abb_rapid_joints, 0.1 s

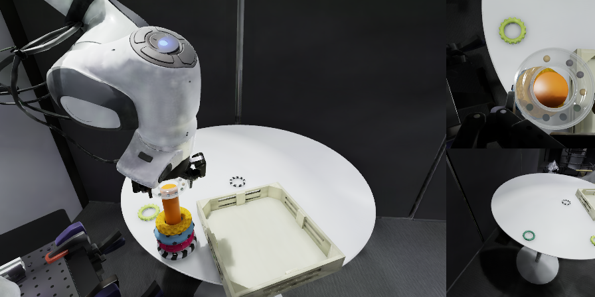R joints 1 -13 -29 -153 29 135 64, 381 -106 200, 16 40 -90, 93 -37 0, 82. Camera 185 -484 536, 60 63 -49, 72 -69 0
MoveAbsJ [1.0,-12.8,-28.7,-153.5,28.9,134.8,63.7], vmax, fine, tool0;
g_MoveTo 82.1;

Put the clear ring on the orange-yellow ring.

MoveAbsJ [2.2,-9.0,-29.3,-153.4,32.3,137.1,60.3], vmax, fine, tool0;
g_MoveTo 61.6;
